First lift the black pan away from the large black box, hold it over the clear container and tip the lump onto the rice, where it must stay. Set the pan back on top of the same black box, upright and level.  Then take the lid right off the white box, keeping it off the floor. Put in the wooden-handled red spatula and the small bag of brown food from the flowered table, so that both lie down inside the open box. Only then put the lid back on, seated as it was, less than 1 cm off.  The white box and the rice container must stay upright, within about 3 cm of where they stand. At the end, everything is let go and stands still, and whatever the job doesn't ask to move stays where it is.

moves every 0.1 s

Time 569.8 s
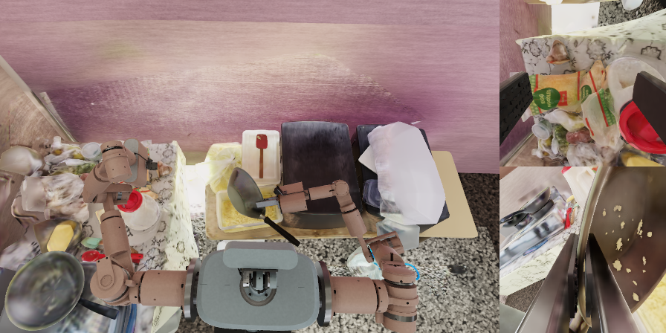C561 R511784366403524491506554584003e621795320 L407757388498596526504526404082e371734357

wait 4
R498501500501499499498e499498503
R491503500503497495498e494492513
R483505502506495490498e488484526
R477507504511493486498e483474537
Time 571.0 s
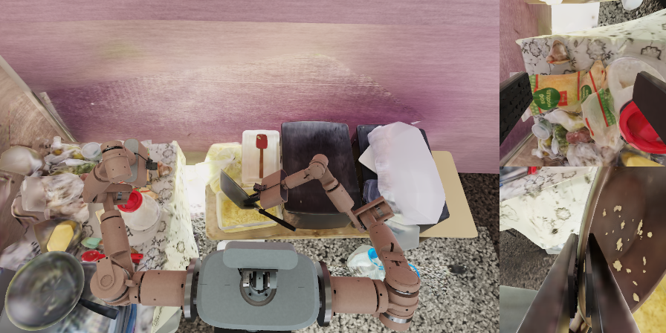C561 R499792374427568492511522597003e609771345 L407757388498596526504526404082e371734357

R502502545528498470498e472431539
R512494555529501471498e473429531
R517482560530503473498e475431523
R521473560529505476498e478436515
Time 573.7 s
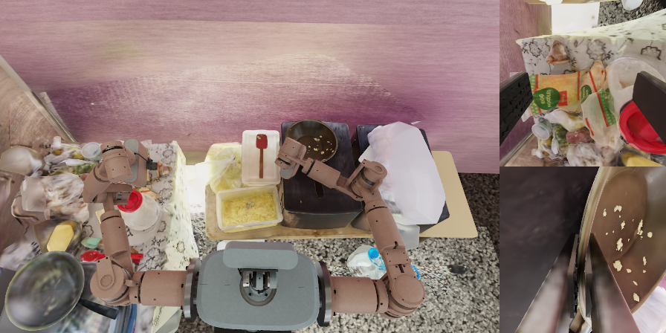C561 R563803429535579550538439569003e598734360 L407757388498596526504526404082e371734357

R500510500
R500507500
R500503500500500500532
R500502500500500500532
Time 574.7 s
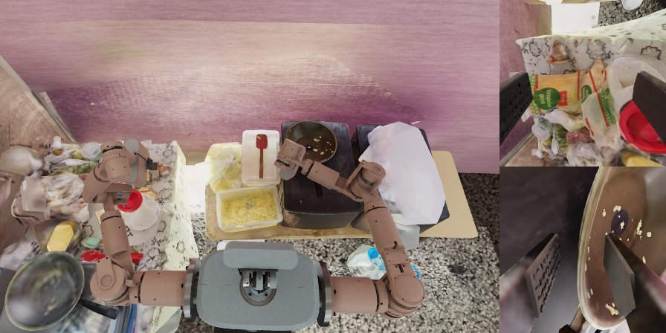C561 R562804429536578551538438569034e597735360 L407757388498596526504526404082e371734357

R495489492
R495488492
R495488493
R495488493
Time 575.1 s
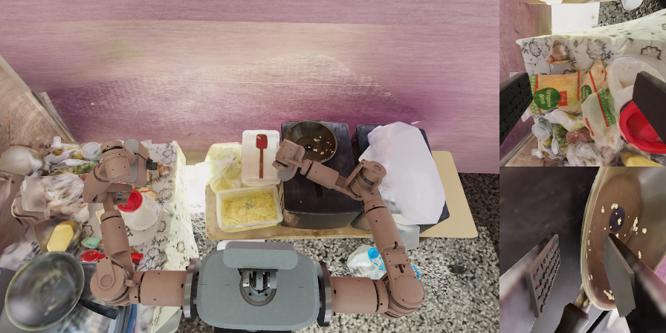C561 R560800425536578551538438569034e597733360 L407757388498596526504526404082e371734357

R494488492
R495489493
R497494496
R499498499
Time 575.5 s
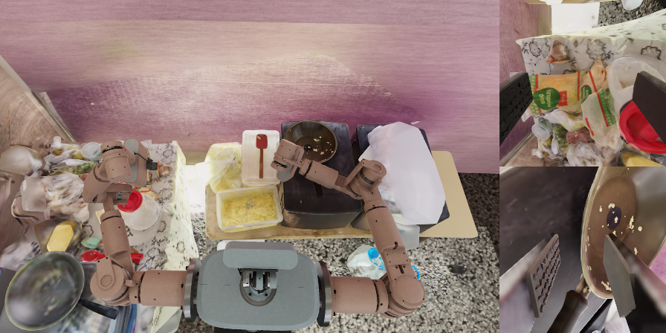C561 R559796423536578551538438569034e596730360 L407757388498596526504526404082e371734357

hold
hold
R495460521509502509500e510484503
R489377555528505524500e531454504
R494398544523504519500e525462503
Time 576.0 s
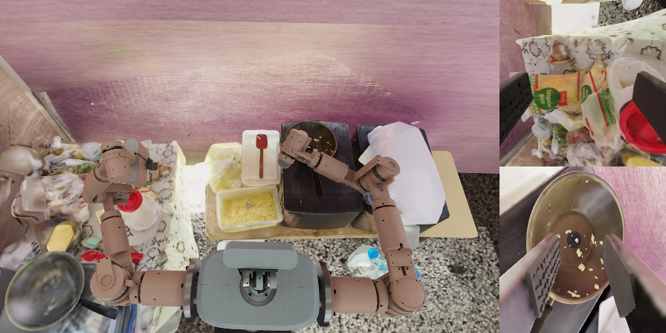C561 R556770435524571566552433553034e601722361 L407757388498596526504526404082e371734357

R500411529518502514500e521469500
R500450514510501508500e512483500
R501476507505500503500
hold
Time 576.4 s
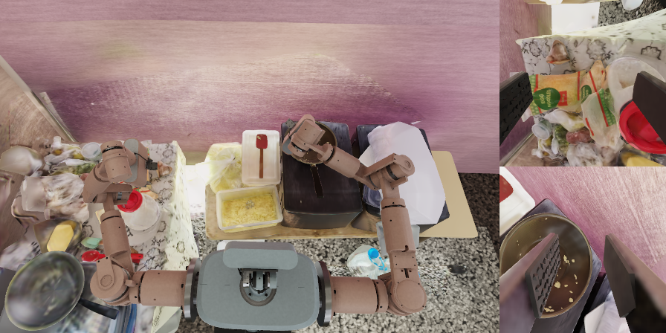C561 R555752441519564575559432543034e606715361 L407757388498596526504526404082e371734357

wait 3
L501500501e501500500
L505502502500498499500e502499501
L511503505500496499500e505499503
L517505508500494498500e508498505
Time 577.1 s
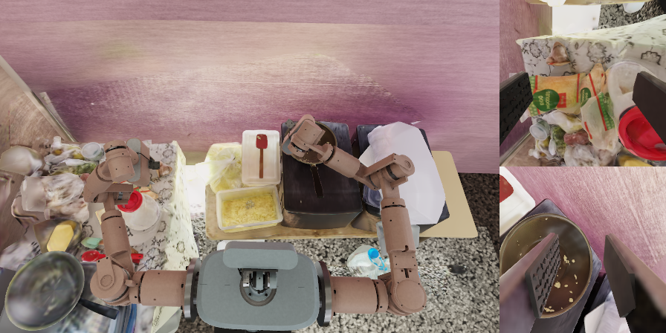C561 R555752441519564575559432543034e606715361 L410758389499596526509527404082e372734357

L522507510500492498500e510498506
L526509512500491498500e512497507
L531511514500489497500e515497507
L535513515500487497500e517496508
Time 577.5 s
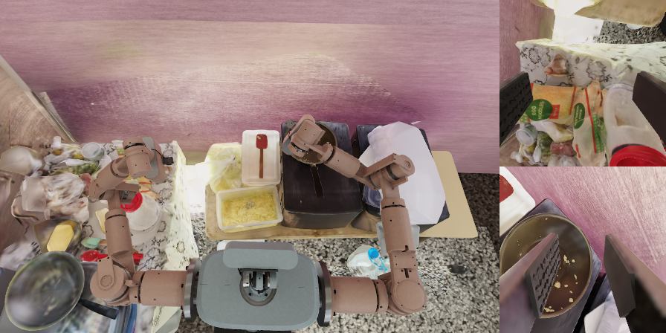C561 R555752441519564575559432543034e606715361 L421762394499597526525526407082e378733360

L538516516501486497500e519496509
L540518518502486497500e521497509
L542520519502485496500e523497509
L544523519502483496500e525496509
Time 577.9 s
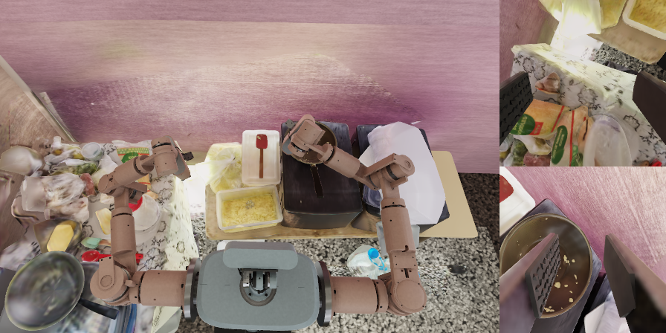C561 R555752441519564575559432543034e606715361 L439770401498596528549525416082e387731363

L545525519503483496500e527495509
L545526519505483496500e528496508
L545528519506483496500e530496507
L545529519506484496500e531496507
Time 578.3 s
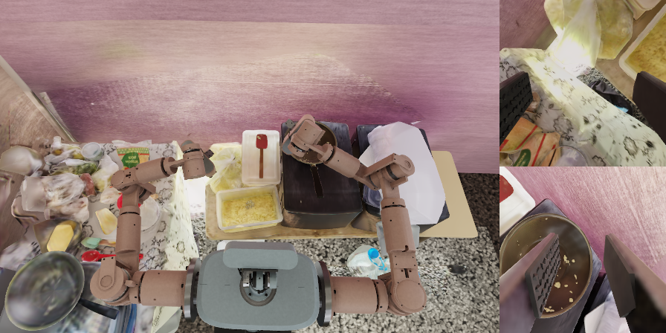C561 R555752441519564575559432543034e606715361 L458781408497594534571526435082e398730366

L544530519507484496500e532496506
L543530518508484495500e533496504
L542530517509485495500e533497503
L540530517509487494500e533498502
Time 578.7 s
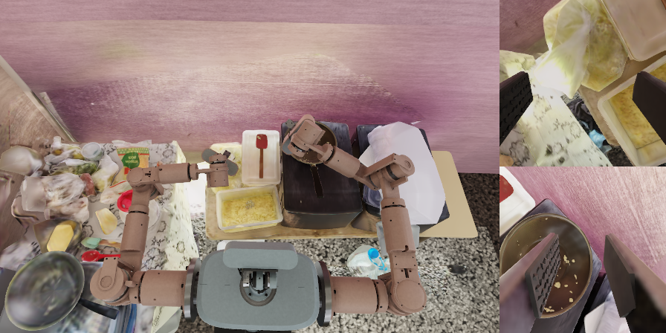C561 R555752441519564575559432543034e606715361 L475793415496590544587525458082e411728367

L539529516509488493500e532498501
L537528515509489493500e532498500
L537527514510491493500e532499498
L535525513509492493500e531500497
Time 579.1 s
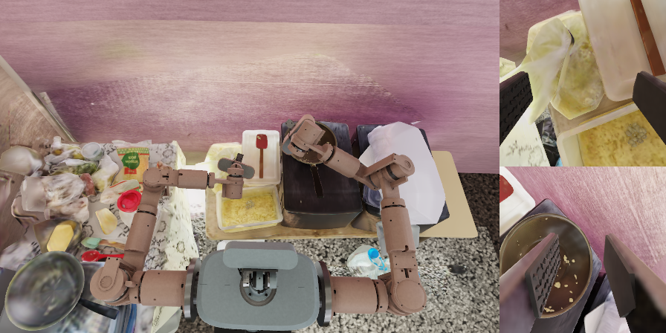C561 R555752441519564575559432543034e606715361 L491805421498584554596517477082e424728366

L533523512508494493500e529500497
L531521510508495492500e527500496
L529520508508496492500e525500496
L527518507507497493500e524501495
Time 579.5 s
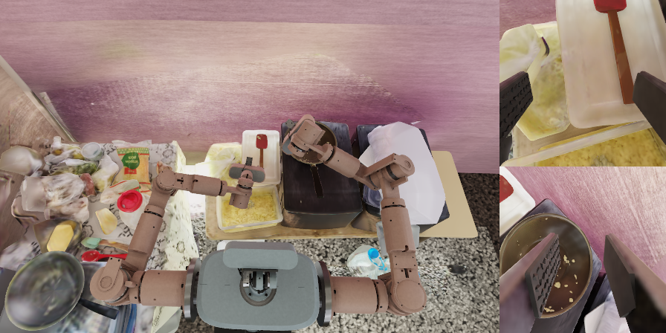C561 R555752441519564575559432543034e606715361 L504814425503578563599506487082e434728364

L524516506506498493500e522501495
L522514505505499494500e519501495
L520512504504500495500e518501495
L518510503503500495500e516501495
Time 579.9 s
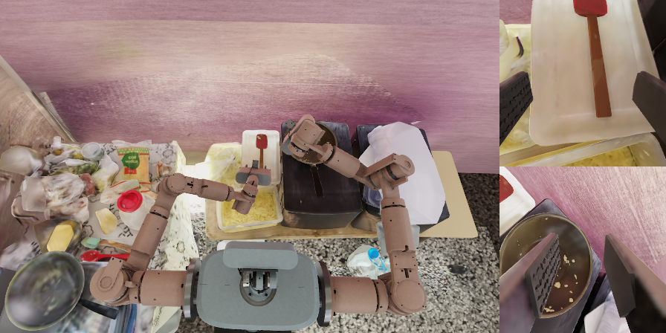C561 R555752441519564575559432543034e606715361 L513820426509573568599497490082e442728362

L514509502503500496500e513501496
L511507501502500497500e510501497
L508505500501500498500e507500497
L505502501e504500499
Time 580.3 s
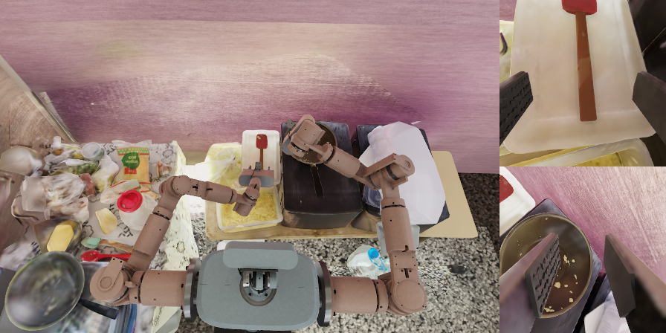C561 R555752441519564575559432543034e606715361 L517822426512571569599493490082e446729361

L502501501e501500500
hold
hold
hold
hold
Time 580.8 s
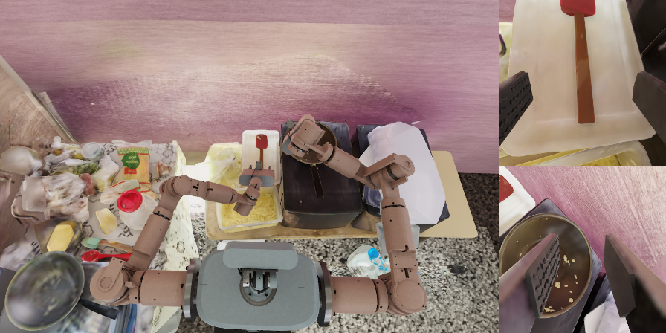C561 R555752441519564575559432543034e606715361 L517822427512571570599493490082e446729360

L501505501501500500460
L502511502501501500460
L503515502500501500474
L502515503500500501487
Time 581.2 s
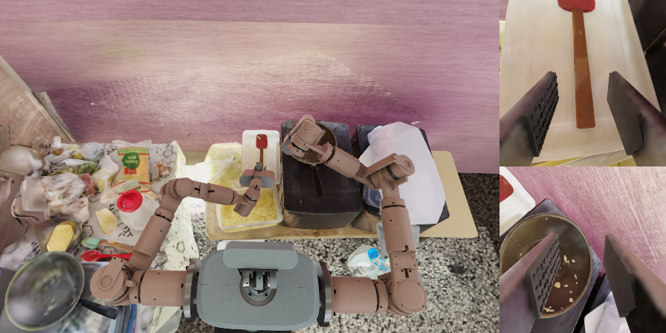C561 R555752441519564575559432543034e606715361 L518826428512570570599493489037e447732360

L502510502500500501495e499518497
L502510501e497520498
L502514501
L502515502501500500500
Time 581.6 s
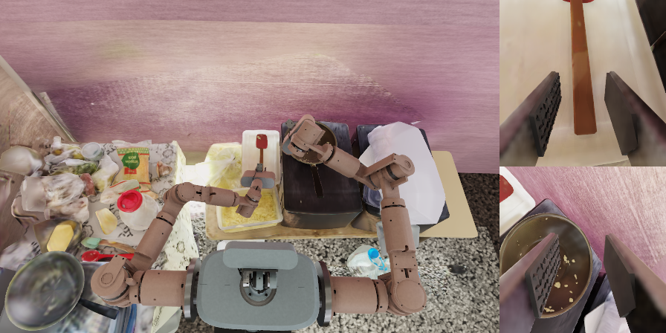C561 R555752441519564575559432543034e606715361 L518830429512570571599494489034e448739358

L502513502
L502510501
L501505501500500500465e499510497
L501502500500500500465e498508499
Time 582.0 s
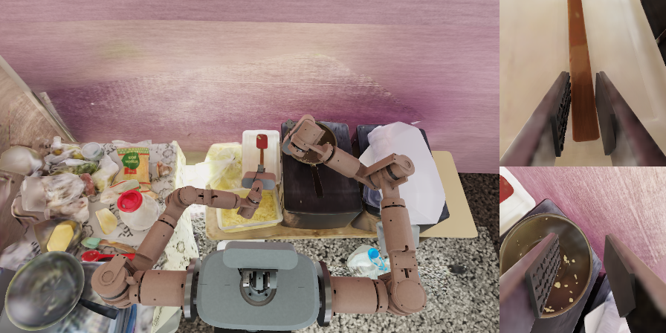C561 R555752441519564575559432543034e606715361 L519833430512569571599494489019e449743357

L501501499500500500482
L500500499500500500481
L500500499500500500481
L499494499
L498488498
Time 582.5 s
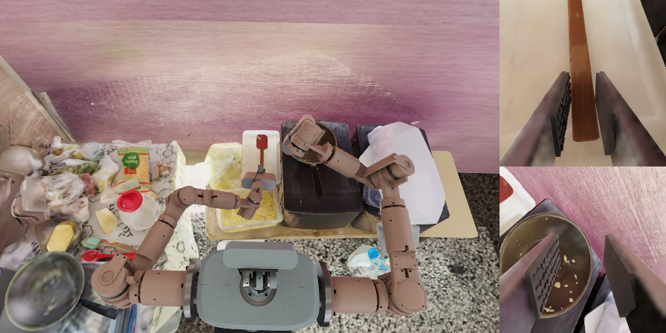C561 R555752441519564575559432543034e606715361 L519833429512569571599494489019e448743357

L498485498
L498485498
L498485498e491497504
L498485498e491498504
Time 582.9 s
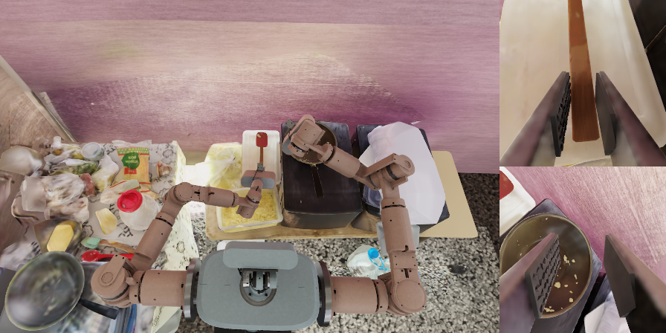C561 R555752441519564575559432543034e606715361 L518826428512569571599494489019e446739359

L498487498
L499492499
L499497500
hold
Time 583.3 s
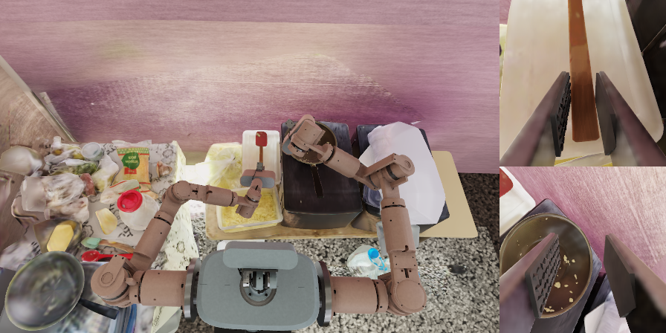C561 R555752441519564575559432543034e606715361 L518824428512569571599494489019e444738360

hold
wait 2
L492490505e492494504
L470465517499498501490e471480512
L446429529500496500490e445464518
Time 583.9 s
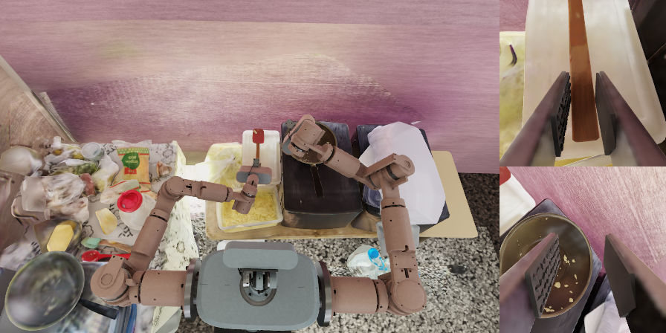C561 R555752441519564575559432544034e606715361 L510815431511570570599495489019e436733363

L433397532502496498490e426451516
L433382525505498497490e422448508
L442388515507499497490e431454499
L461423506505500498490e454470495
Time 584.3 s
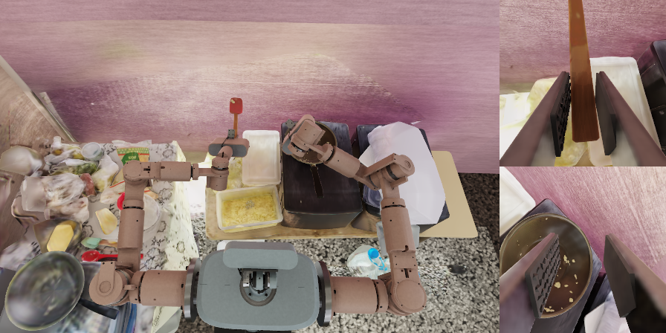C561 R555752441519564575559432544034e606715361 L486772441511565575599493491019e410715367

L482467503e479488497
L496494501
hold
hold
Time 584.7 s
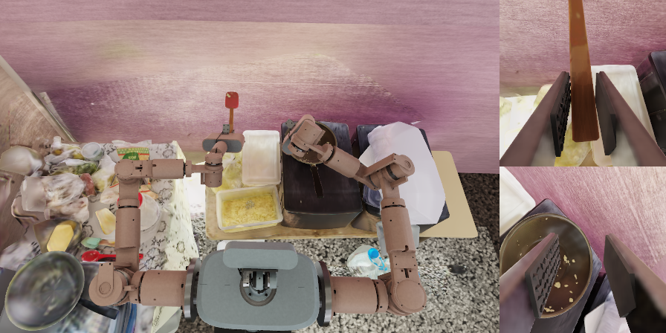C561 R555752441519564575559432544034e605716361 L484767441511564576599493491019e405713366

hold
R496510500499499499500e497506500
R482539499498494494500e487523501
R464574495496488489500e474545499
R446603483494483486500e463564493
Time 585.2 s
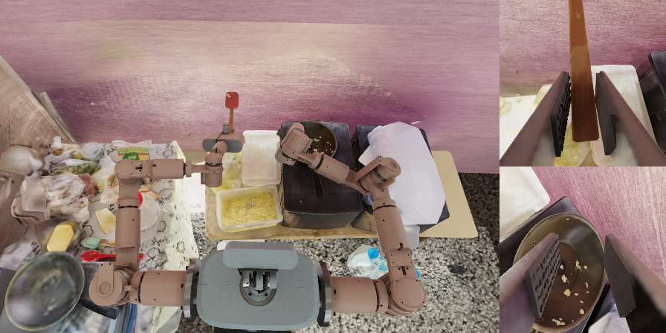C561 R546772440517565574546428552034e599727360 L484767441511564576599493491019e405713366

R432618468493479485500e456573484
R423620451493475485500e453575474
R420609438495474487500e456569466
R425588434496476490500e461558463
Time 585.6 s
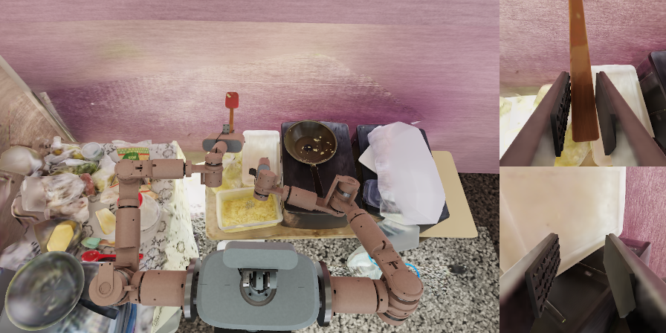C561 R516817422505568573509427567034e582754351 L484767441511564576599493491019e405713366

R438564441497480494500e469543467
R461537460498488497500e482525478
R484515482499495499500e492510491
R496503495
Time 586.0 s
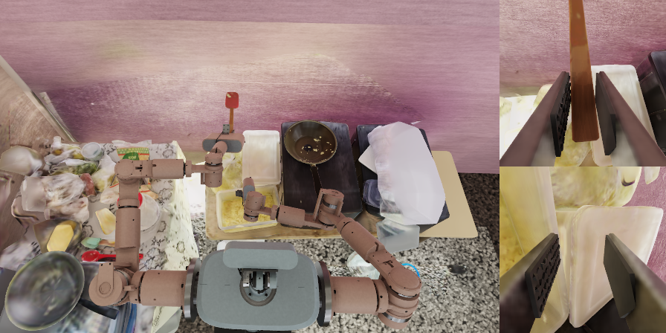C561 R502831409497570571496428570034e574765343 L484767441511564576599493491019e405713366

hold
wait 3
R501504504501500501494
R502508508502500501494
R503510510502500501500
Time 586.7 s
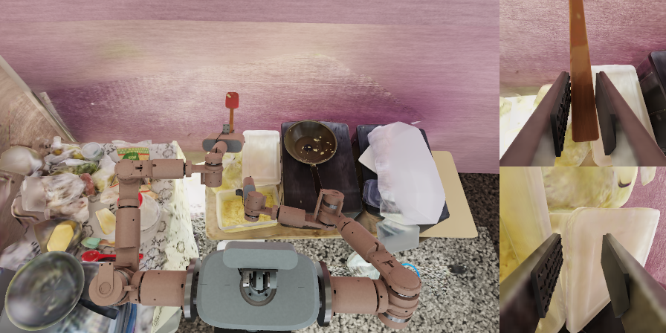C561 R502832411496568573496427568030e575766343 L484767441511564576599493491019e405713366

R503512510502500502500
R503512510502499502500e506512495
R503507505e504511495
R502507505
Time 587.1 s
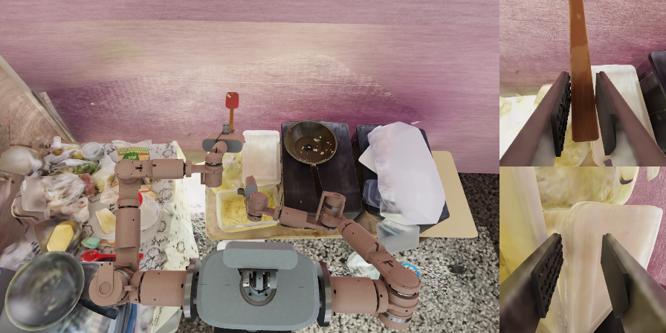C561 R503835415494566575497425566030e576769341 L484767441511564576599493491019e405713366

R499509509
R499510511
R499507507
R500503502500500500471
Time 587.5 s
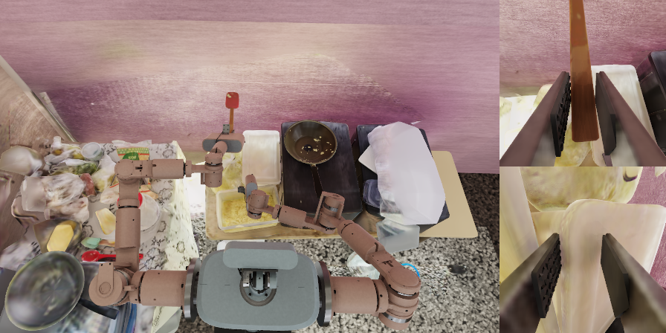C561 R503838418494566575497425566026e575769341 L484767441511564576599493491019e405713366

R500501500500500500471e499504496
R500501500500500500480e499504496
R500501499500501500480
R500501499500500500480
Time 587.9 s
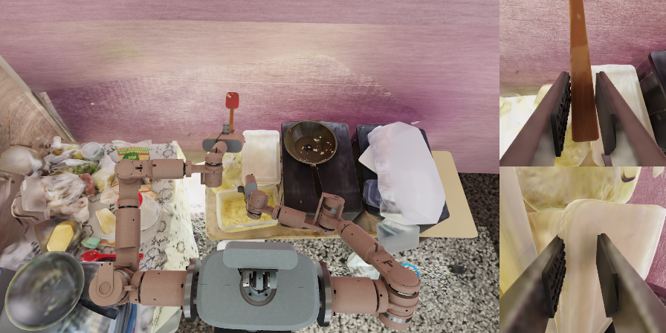C561 R503838418494566575497425566022e575770340 L484767441511564576599493491019e405713366

R500494499507500501490
R500487498514501501490
R500492498511500500481
R500492498510500501483
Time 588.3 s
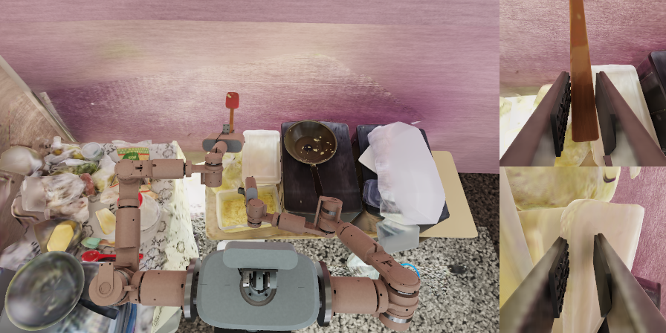C561 R503835418494554584498416554017e575774337 L484767441511564576599493491019e405713366

R500487500513500501484
R500488499512500501485e500516486
R499488499511500501487e500516485
R500488499512500501489
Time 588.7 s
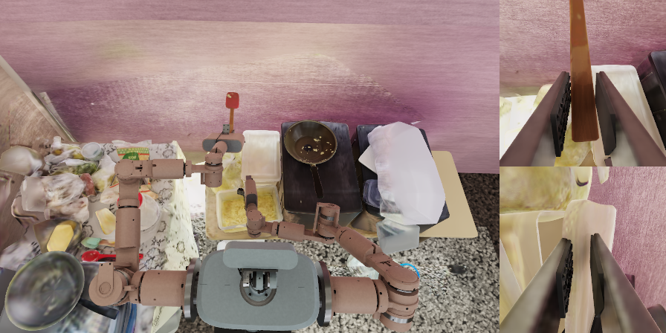C561 R503829418493538592499408538011e575778333 L484767441511564576599493491019e405713366

R500487500512500501490
R500486501512500501491
R499485501513500501492
R500488501511500501493e495511485
